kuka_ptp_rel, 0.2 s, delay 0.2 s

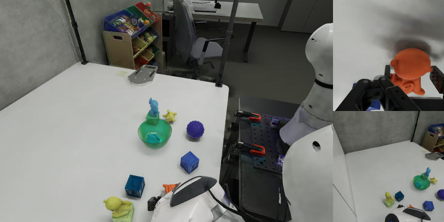R joints 86 64 -37 -110 11 139 119, 414 283 26, 15 -58 -80, 94 33 -6, 61. Camera 347 554 663, 22 -73 -65, -96 -29 0

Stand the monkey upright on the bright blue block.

PTP_REL {A1 0.05, A2 0.13, A3 -0.03, A4 0.16, A5 -0.29, A6 -0.26, A7 0.08}
GRIP(61.7)
